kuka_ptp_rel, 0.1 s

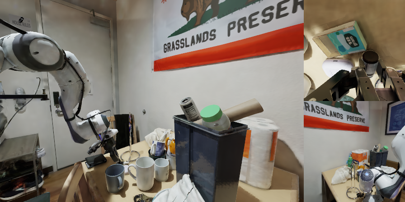R joints 18 27 8 -126 -59 146 97, 528 197 22, 30 -32 -90, 39 90 -19, 25. Camera 248 -463 481, 63 77 -12, 78 -63 0

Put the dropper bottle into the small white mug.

PTP_REL {A1 -0.19, A2 -1.35, A3 0.48, A4 -0.50, A5 1.10, A6 -0.60, A7 -1.04}
GRIP(0.4)
